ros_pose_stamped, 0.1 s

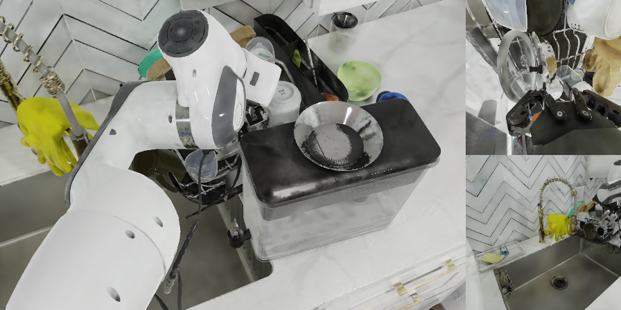R 809 248 159, 52 -7 -85, 62 72 31, 47. Camera 259 7 832, 51 27 -82, 46 -89 -1
pose: {position: {x: 0.8087, y: 0.2476, z: 0.1593}, orientation: {x: 0.367, y: 0.889, z: 0.067, w: 0.264}}
gripper: {position: 0.0467}

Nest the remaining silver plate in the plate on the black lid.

pose: {position: {x: 0.8101, y: 0.2441, z: 0.1543}, orientation: {x: 0.441, y: 0.864, z: 0.096, w: 0.224}}
gripper: {position: 0.0466}
